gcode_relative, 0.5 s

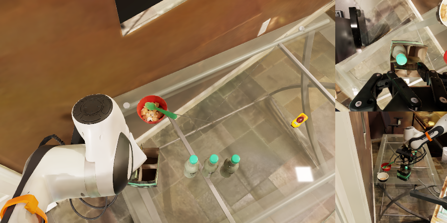R 476 27 215, -1 0 -100, 100 -2 -1, 52. Camera 266 -104 958, 45 1 -89, 2 -100 -1

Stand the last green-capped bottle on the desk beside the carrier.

G91 G1 X0.4 Y0.1 Z-1.5
